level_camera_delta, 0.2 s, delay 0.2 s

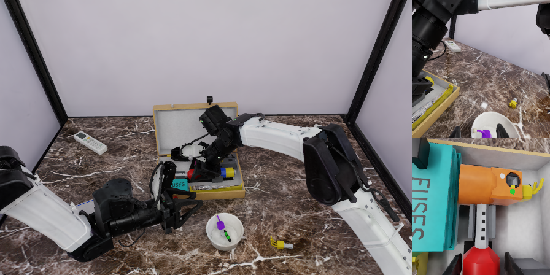R -45 635 580, -58 81 6, -8 -13 99, 40. L -33 539 407, 91 12 41, 42 -30 -86, 35. Camera 663, -1 65 76, 100 1 0

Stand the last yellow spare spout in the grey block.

R534463489499502497499 L500500500500500500499
